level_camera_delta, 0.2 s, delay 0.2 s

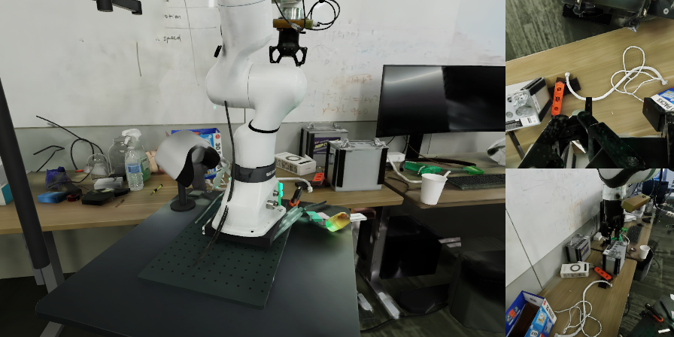R 127 17 1138, -3 100 -3, -99 -3 11, 65. Camera 525, 0 33 94, 100 0 0

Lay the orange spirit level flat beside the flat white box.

R534572522507507492491
